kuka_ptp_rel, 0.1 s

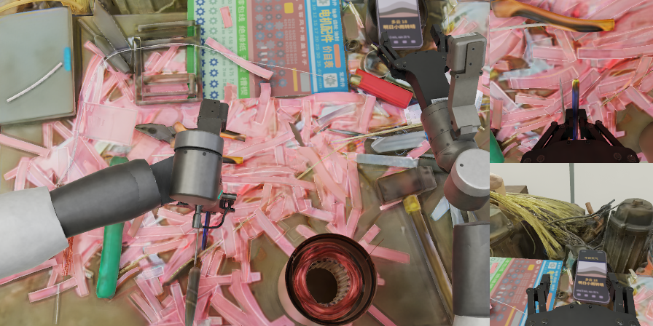R joints 2 9 0 -100 8 26 6, 574 -233 182, 96 13 -26, 13 -99 -2, 72. L joints -64 33 90 -99 -148 30 76, 344 87 51, 0 0 -100, -16 -99 0, 7. Camera 156 36 1020, 26 -1 -97, -4 -100 0

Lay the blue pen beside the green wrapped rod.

L: PTP_REL {A1 0.24, A2 3.02, A3 0.12, A4 -2.15, A5 0.33, A6 -0.26, A7 -0.26}
L: GRIP(0.0)
